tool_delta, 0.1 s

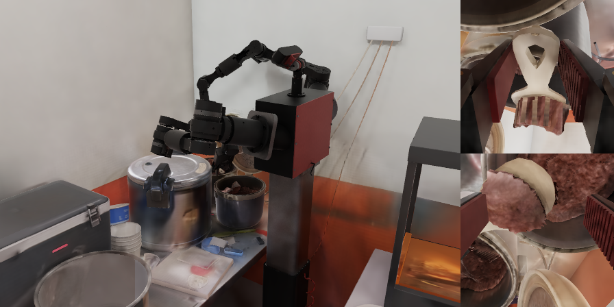R -98 740 2070, 11 99 4, 23 -6 97, 70. L -50 808 1945, -13 76 63, -94 11 -33, 32. Camera 1045, 0 34 94, 100 0 0

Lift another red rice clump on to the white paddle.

R500500500500500500501 L510497491500502500468
